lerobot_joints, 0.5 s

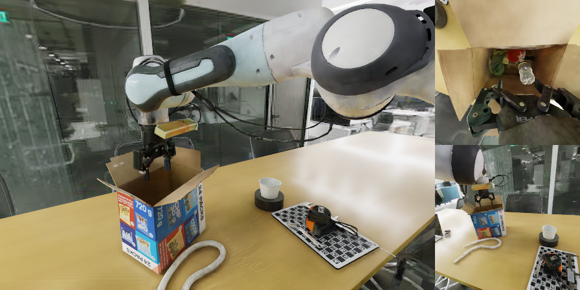R joints 13 53 27 -56 -23 106 0, 693 362 248, 2 1 -100, -59 81 0, 88. Camera 58 430 526, 88 -38 -29, -40 -92 -2
{"j1.pos": 12.9, "j2.pos": 52.8, "j3.pos": 27.4, "j4.pos": -55.5, "j5.pos": -23.3, "j6.pos": 105.5, "j7.pos": -0.2, "grip.pos": 100}

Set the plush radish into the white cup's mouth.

{"j1.pos": 17.6, "j2.pos": 64.3, "j3.pos": 24.2, "j4.pos": -45.9, "j5.pos": -23.9, "j6.pos": 95.9, "j7.pos": -0.4, "grip.pos": 100}
